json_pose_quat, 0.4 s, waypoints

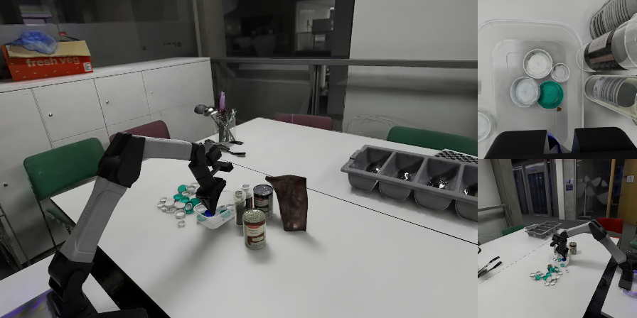R 477 17 55, 30 -17 -94, 0 -98 18, 2. Camera -49 -652 640, 65 64 -41, 68 -73 -6
{"arm": {"position": [0.477, 0.017, 0.055], "rotation": [0.089, 0.985, 0.015, 0.150], "gripper": 0.002}}

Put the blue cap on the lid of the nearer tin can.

{"arm": {"position": [0.486, 0.014, 0.086], "rotation": [0.088, 0.978, 0.016, 0.187], "gripper": 0.000}}
